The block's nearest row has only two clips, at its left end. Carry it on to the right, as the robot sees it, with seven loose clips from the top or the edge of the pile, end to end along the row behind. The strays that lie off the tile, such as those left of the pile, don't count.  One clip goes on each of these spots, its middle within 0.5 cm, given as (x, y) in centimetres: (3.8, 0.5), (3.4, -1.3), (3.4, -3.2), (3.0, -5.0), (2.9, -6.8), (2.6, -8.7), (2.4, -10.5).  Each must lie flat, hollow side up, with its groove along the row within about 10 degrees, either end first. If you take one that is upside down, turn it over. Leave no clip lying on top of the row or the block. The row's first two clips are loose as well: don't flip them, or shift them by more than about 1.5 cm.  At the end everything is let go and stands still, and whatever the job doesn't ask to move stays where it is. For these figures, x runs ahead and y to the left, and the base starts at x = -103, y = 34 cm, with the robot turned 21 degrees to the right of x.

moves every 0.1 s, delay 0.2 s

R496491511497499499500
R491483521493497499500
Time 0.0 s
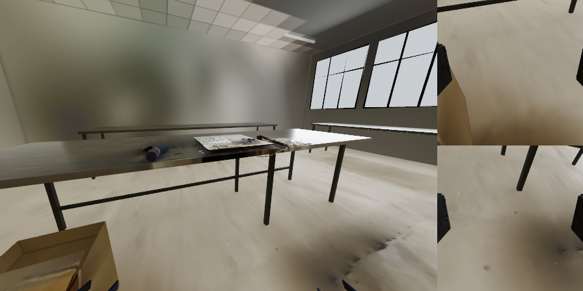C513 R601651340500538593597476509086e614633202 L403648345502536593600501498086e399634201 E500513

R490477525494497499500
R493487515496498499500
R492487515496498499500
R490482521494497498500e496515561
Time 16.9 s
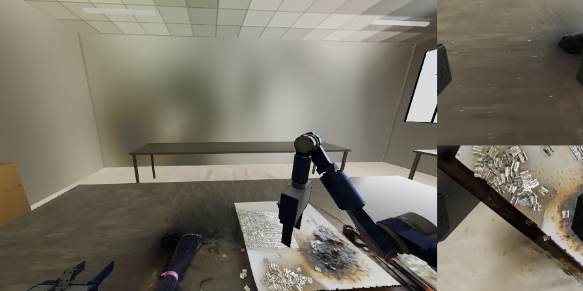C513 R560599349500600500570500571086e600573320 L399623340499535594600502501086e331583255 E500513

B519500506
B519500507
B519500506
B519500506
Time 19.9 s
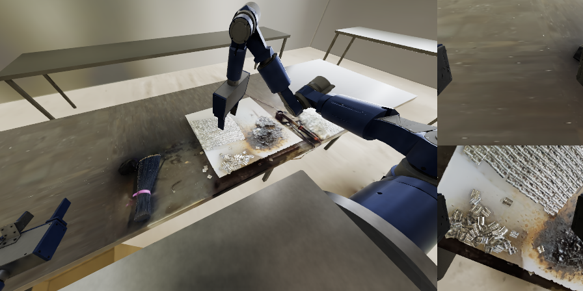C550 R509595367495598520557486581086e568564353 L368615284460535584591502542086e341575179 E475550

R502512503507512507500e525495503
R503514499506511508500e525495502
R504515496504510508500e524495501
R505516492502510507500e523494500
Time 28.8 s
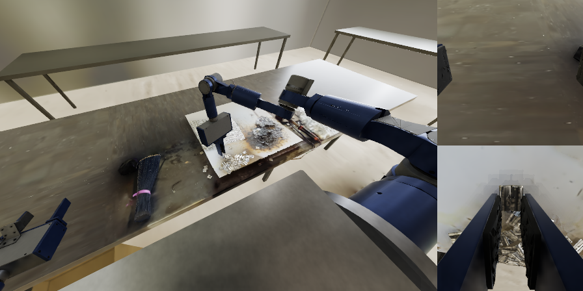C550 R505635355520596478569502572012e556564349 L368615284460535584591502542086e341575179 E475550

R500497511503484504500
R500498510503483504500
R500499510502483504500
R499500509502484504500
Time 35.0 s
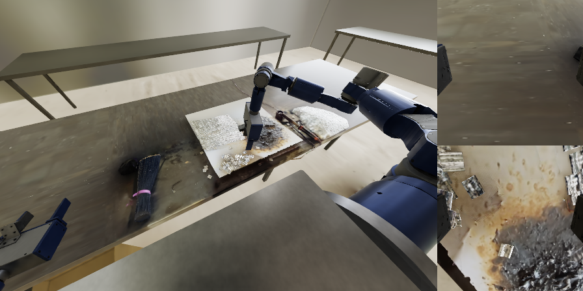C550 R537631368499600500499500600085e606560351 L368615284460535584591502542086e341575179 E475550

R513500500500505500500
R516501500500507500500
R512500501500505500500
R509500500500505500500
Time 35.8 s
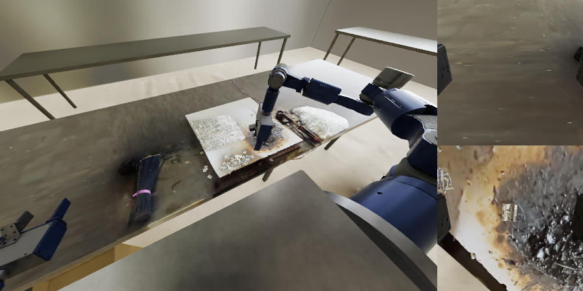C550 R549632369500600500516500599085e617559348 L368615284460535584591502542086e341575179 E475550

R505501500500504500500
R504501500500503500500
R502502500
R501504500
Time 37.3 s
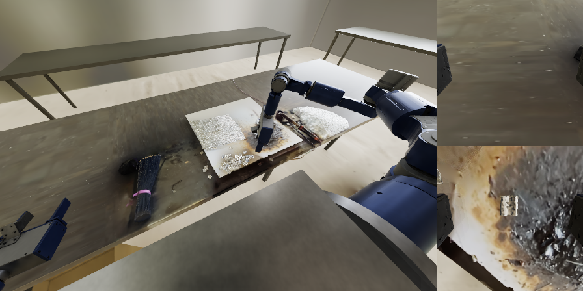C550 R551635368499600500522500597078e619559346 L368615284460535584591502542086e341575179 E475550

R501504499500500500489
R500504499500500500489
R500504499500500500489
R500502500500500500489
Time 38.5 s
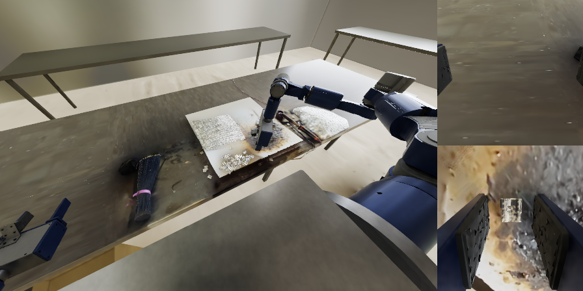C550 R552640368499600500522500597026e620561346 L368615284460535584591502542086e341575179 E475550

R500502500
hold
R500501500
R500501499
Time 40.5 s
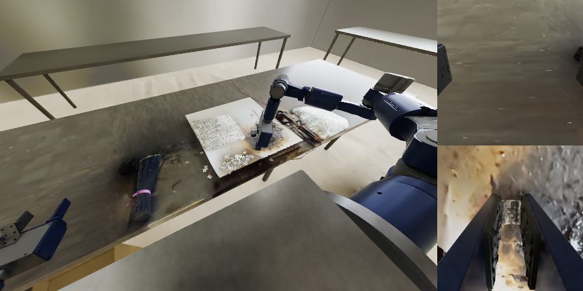C550 R552641367499600500522501598012e620561346 L368615284460535584591502542086e341575179 E475550

R500499500500500500505
hold
hold
hold
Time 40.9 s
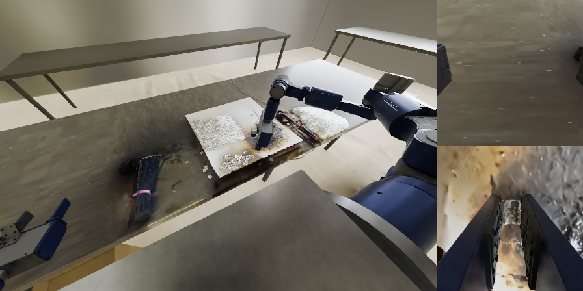C550 R552641367499600500522501598012e620561346 L368615284460535584591502542086e341575179 E475550

R500495500
R500491500
R496487500500496500500
R492484500500493500500
R480487499500492500500
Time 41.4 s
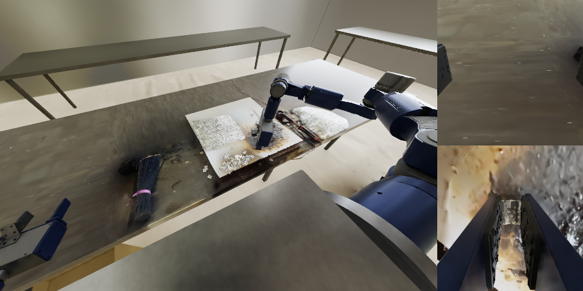C550 R552638368500600500520500598012e618561347 L368615284460535584591502542086e341575179 E475550

R469491499500492500500
R475494499500494501500
R475497499500495501500
R469498499500495500500
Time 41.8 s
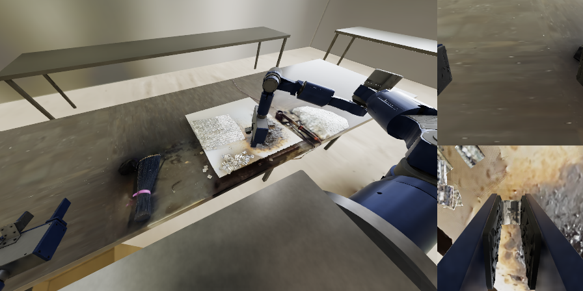C550 R542634367499600499509501600012e610561350 L368615284460535584590502543086e341575179 E475550

R465498498500494500500
R480498499500496500500
R479499499500495500500
R470500499500493500500
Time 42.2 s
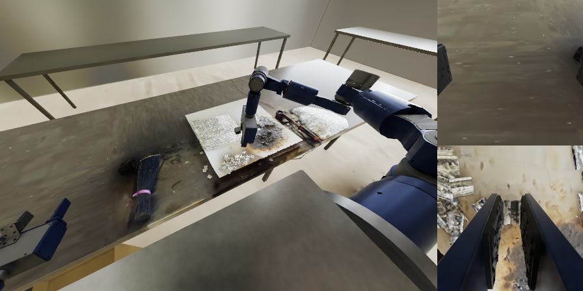C550 R530633366499600499502501600012e599562353 L368615284460535584590502543086e341575179 E475550

R473499498500494500500
R475500498500494500500
R471501498499492500500
R482500499499495500500
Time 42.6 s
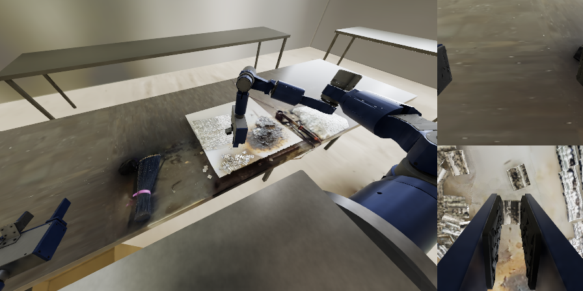C550 R521634366500600500494500600012e590563354 L368615284460535584591502542086e341575179 E475550

R486500499500495500500
R482500499500492500500
R488500499500494501500
R490501500500494500500
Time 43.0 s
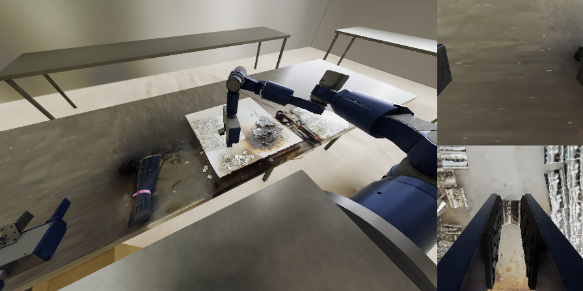C550 R511634366500600499482501598012e581563354 L368615284460535584591502542086e341575179 E475550

R488502500500493500500
R491501499500495500500
R494502500500495500500
R492503500500494500500
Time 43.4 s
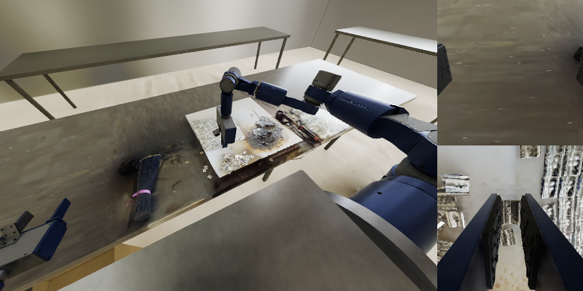C550 R507635366500600499474501597012e577563354 L368615284460535584591502542086e341575179 E475550

R494502500500495500500
R496502500500497500500
R496503500
R496503500500499500500
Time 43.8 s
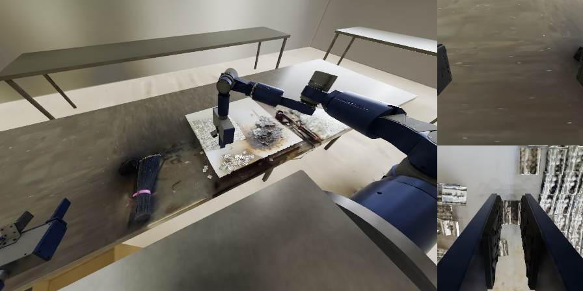C550 R505636366500600500468500595012e574564354 L368615284460535584591502542086e341575179 E475550

R498501500
R498502500
R497503501
R498502500
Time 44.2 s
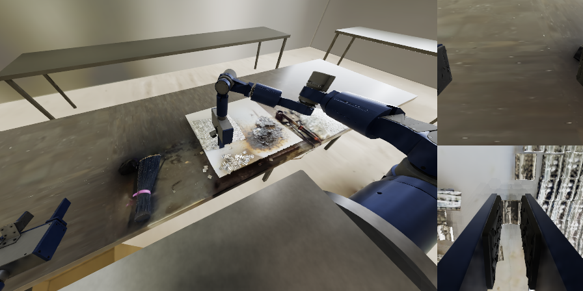C550 R503637367500600500467500594012e573564354 L368615284460535584591502542086e341575179 E475550

hold
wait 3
R498501500
R497503501
R498502501
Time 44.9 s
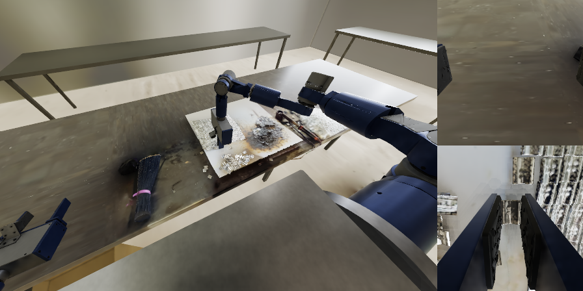C550 R503637367500600500467500594012e573564353 L368615284460535584591502542086e341575179 E475550

R498502501
R497503501
R497502501
R498501501
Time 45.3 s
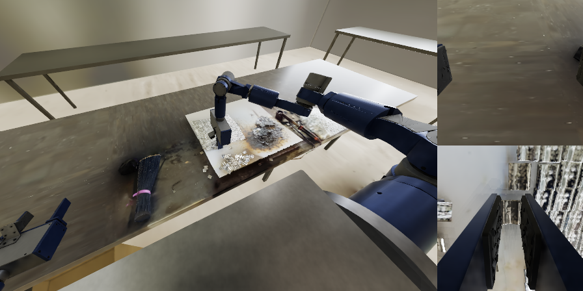C550 R502639367500600500467500594012e571565353 L368615284460535584591502542086e341575179 E475550

R498502501
R498501500
R499500500
hold
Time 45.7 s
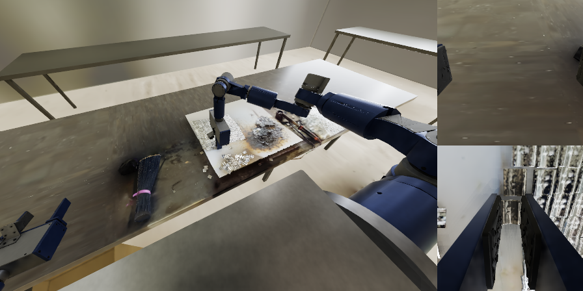C550 R501640368500600500467500594012e570565353 L368615284460535584591502542086e341575179 E475550

hold
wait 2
R500500500500500500514
R500500500500500500507
hold
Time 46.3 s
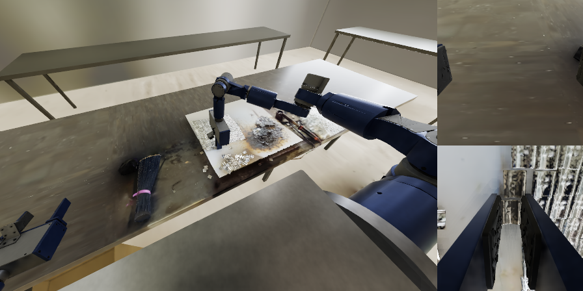C550 R501640368500600500467500594017e570565353 L368615284460535584591502542086e341575179 E475550

hold
hold
hold
hold
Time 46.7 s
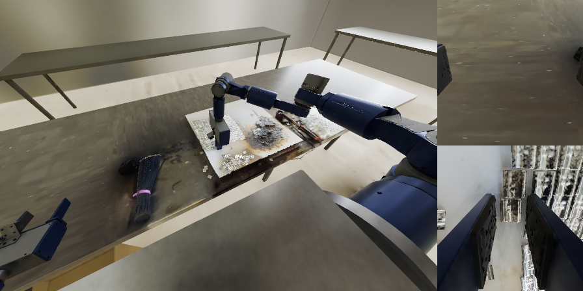C550 R501640368500600500467500594020e571565353 L368615284460535584591502542086e341575179 E475550

R500496500
R500492500499501501500
R500492500498507505540
R499493500498513508540
R500493500498515509540
R500492500498515509527
R501491501499514509508
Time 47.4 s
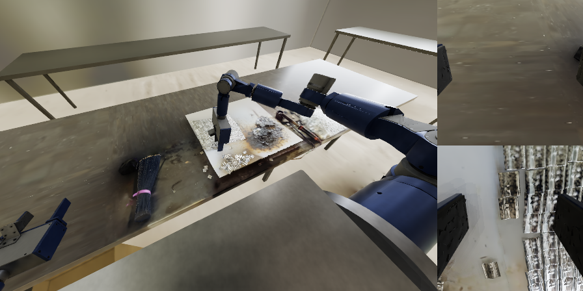C550 R500636368489599498482500598078e577566354 L368615284460535584591502542086e341575179 E475550

R502490500500514509500
R505490500500515509500
R507490501500515509500
R510492501501514509500
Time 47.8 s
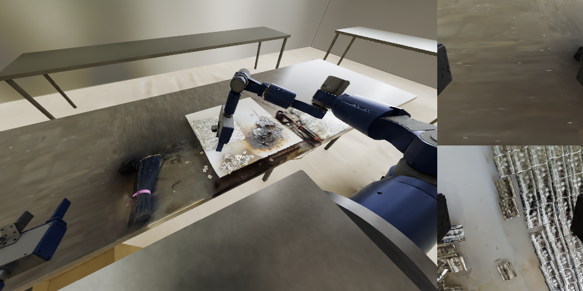C550 R501632368475597501505500600085e589567353 L368615284460535584591502542086e341575179 E475550

R511495500502514509500
R512497500503514509500
R512498500503514509500
R511499501503515508500
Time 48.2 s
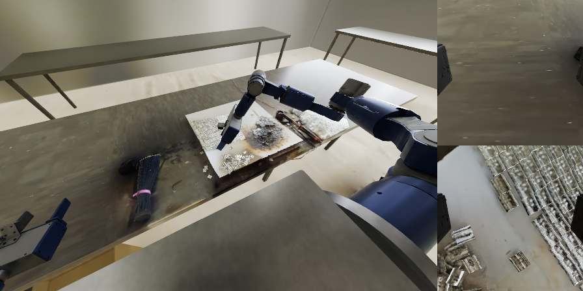C550 R505629368462592510527500596085e603568351 L368615284460535584591502542086e341575179 E475550

R510500501504515508500
R509500500504514508500
R509500500505514508500
R508500501506514508500
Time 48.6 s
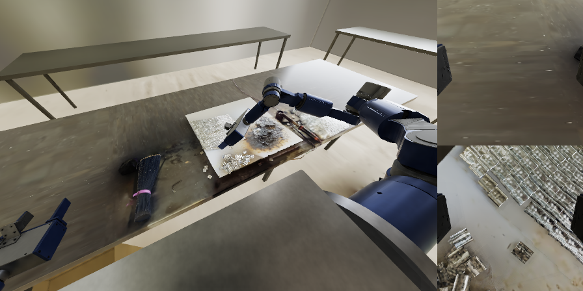C550 R509629368454586524548501588085e614569347 L368615284460535584591502542086e341575179 E475550

R507500501506514507500
R507500500506514507500
R507500500506514506500
R506501501507514506500
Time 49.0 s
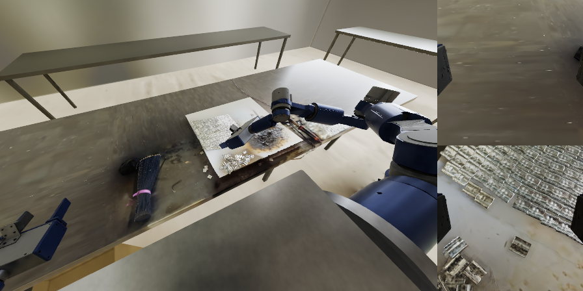C550 R511629369452578540565501576085e619571344 L368615284460535584591502542086e341575179 E475550

R505501500507514506500
R504501499507514505500
R503501499508514505500
R502502499508514505500
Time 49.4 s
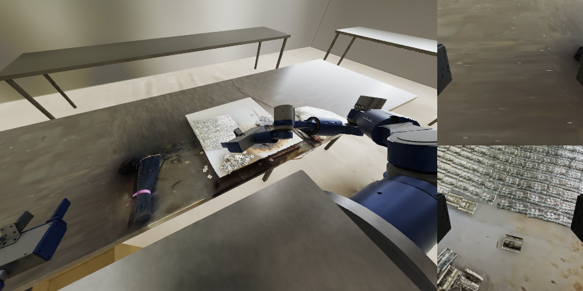C550 R515629370458567561582500557085e615581343 L368615284460535584591502542086e341575179 E475550

R502503499508514504500
R500504499505508502500
R499504498
R501504500
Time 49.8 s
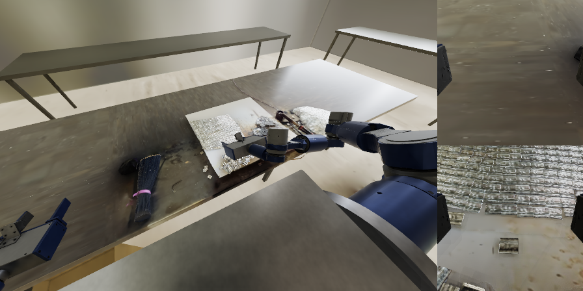C550 R516630369465558573590500543085e607591341 L368615284460535584591502542086e341575179 E475550

R500503500500501501500
hold
Re498495503
Re499495503
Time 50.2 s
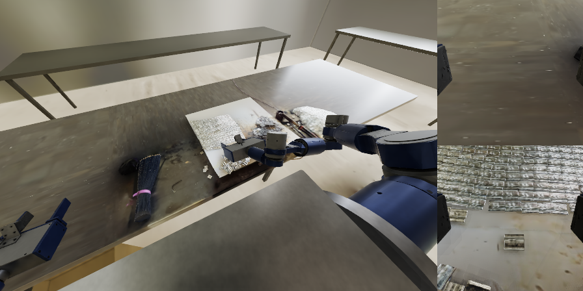C550 R515631368466557574591500542086e606593340 L368615284460535584591502542086e341575179 E475550

hold
hold
hold
hold
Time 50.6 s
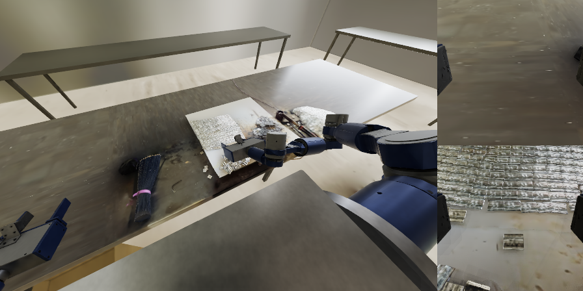C550 R516632369466557574591501541086e606593341 L368615284460535584591502542086e341575179 E475550

R501501500500500500495
R501503500500500500495
R501504500500500500489
R501504500500500500489
R501504501500500500489
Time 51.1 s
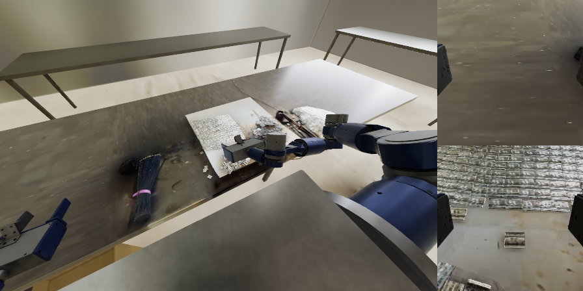C550 R515632368465557574591501542079e606593341 L368615284460535584591502542086e341575179 E475550

R501504501500500500489
R500504500500500500489
R500504499500500500489
R500502500500500500489
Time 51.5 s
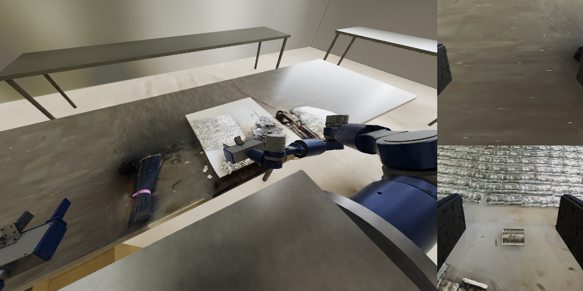C550 R516635369465557574591500542059e607593340 L368615284460535584591502542086e341575179 E475550

R500502500500500500489
R500503500500500500489
R500503500500500500489e499496503
R500503500500500500489e499496503
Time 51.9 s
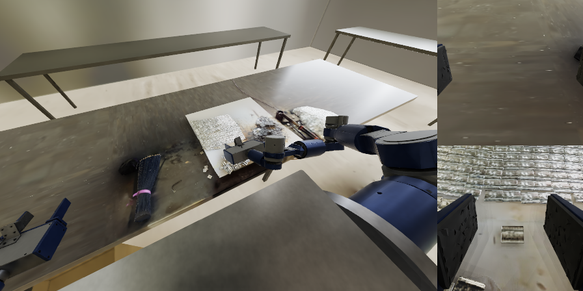C550 R516636369465557574591500542044e607594340 L368615284460535584591502542086e341575179 E475550

R500502500500500500489
R500501500500500500493
R500501500
R500501500
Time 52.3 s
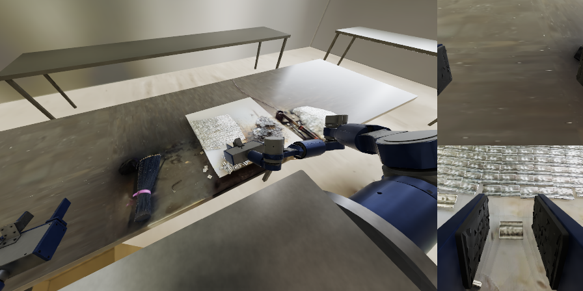C550 R516637369466557574591500542029e608593340 L368615284460535584591502542086e341575179 E475550

R500502500
hold
R500501500
R500501500
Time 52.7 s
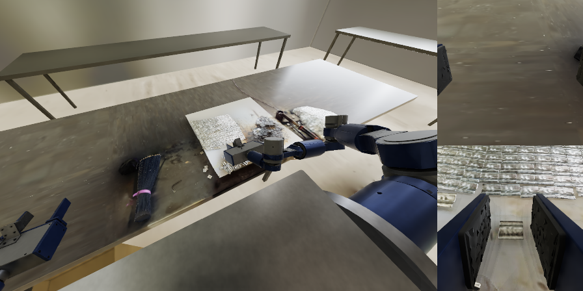C550 R516638369466557574591500542027e608593340 L368615284460535584591502542086e341575179 E475550

R500502499
R500502500
R500502500
R500500500
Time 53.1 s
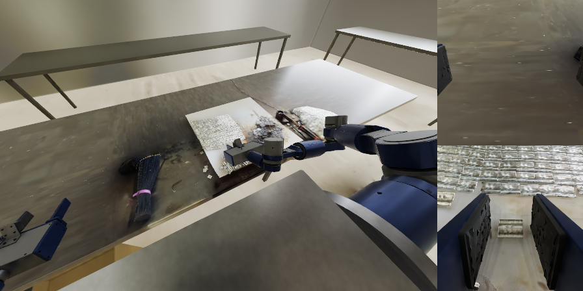C550 R516638369466557575591500542027e608594340 L368615284460535584591502542086e341575179 E475550

R500500500
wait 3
R500501500
R500501500500500500495
R500501499500500500495
R500500499500500500489
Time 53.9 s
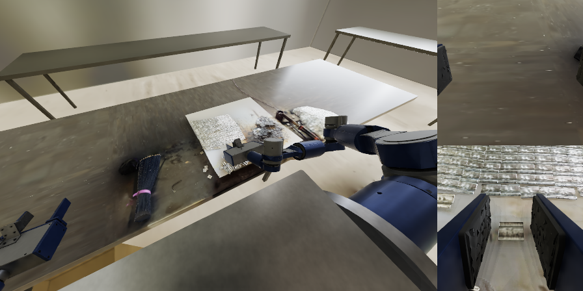C550 R516638369465556575591500542025e608594340 L368615284460535584591502542086e341575179 E475550

R501501499500500500489
R501501499500500500491
R500500500499500500492
R500500500499500500493
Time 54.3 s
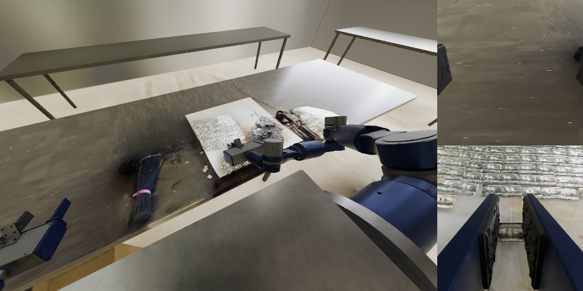C550 R516638369465556575591500542015e608594339 L368615284460535584591502542086e341575179 E475550

R500500499500500500495
R500500499500500500495
R500501499500500500505
hold
